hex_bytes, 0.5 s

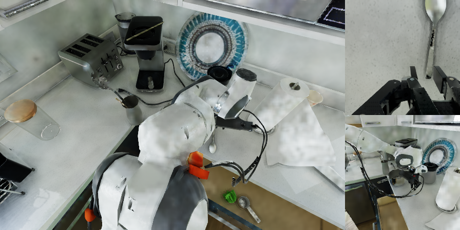R 237 698 406, -1 100 1, -98 -1 19, 30. Camera 763, 0 83 56, 100 0 0

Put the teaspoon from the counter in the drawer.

91E8979347FF7FF805A8C
